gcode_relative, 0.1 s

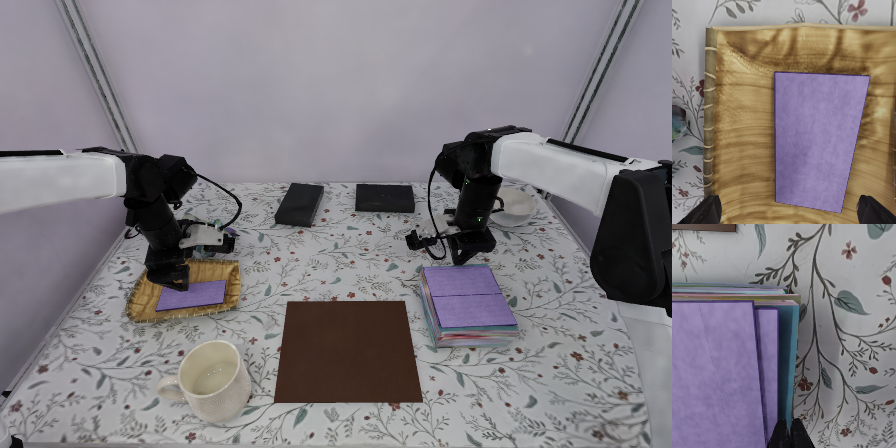R 409 -237 81, -1 0 -100, 100 8 -1, 0. L 377 304 71, 11 -2 -99, -97 -22 -10, 77. Camera -81 -20 578, 77 4 -64, 4 -100 -1

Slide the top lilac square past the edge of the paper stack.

T2 G91 G1 X0.1 Y0.0 Z0.7 A0.0 B0.0 C0.0 S77.6
